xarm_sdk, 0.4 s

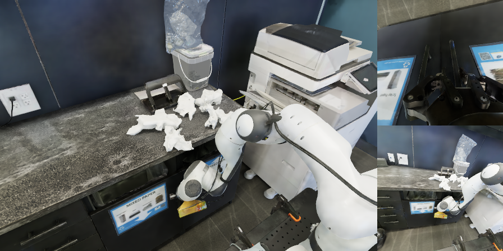R 610 144 -318, 52 -11 -85, 19 98 -1, 37. Camera -33 499 737, 66 -42 -62, -53 -85 1
arm.set_servo_cartesian([609.8, 144.0, -318.0, -179.5, 31.8, 169.1])
arm.set_gripper_position(358)

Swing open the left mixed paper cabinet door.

arm.set_servo_cartesian([611.1, 150.3, -320.3, -180.1, 31.0, 168.7])
arm.set_gripper_position(3)
